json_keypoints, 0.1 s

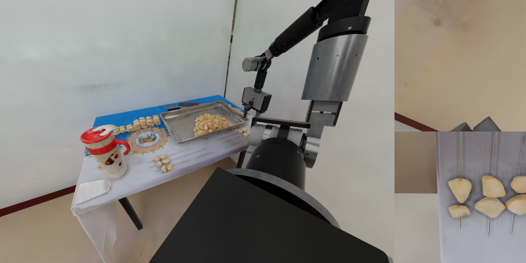R 239 -771 161, 0 0 -100, 88 -48 0, 74. L 415 539 304, -2 -1 -100, -100 0 2, 74. Base. Head -55 36. Camera 105 -46 556, 46 -67 -59, -82 -57 0
{"right": {"points": [239.2, -770.9, 280.8, 197.6, -748.2, 161.0, 279.9, -793.4, 160.6]}, "left": {"points": [417.6, 540.8, 423.7, 368.2, 539.0, 304.7, 462.2, 539.3, 302.8]}, "base": [0.0, 0.0, 0.000], "head": [-0.960, 0.621]}

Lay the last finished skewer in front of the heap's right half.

{"done": true}
